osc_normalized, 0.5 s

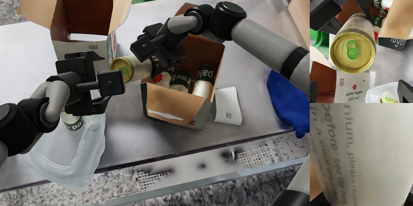R 476 -48 310, -11 54 -83, 87 45 18, 56. L 397 60 423, 46 -60 -66, -81 2 -58, 75. Camera -8 40 1100, 43 -10 -90, -22 -98 0

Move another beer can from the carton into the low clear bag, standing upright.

[-0.003, -0.005, -0.003, -0.001, 0.002, -0.004, 0.07, 0.017, -0.033, -0.007, -0.002, 0.015, 0.007, -0.68]
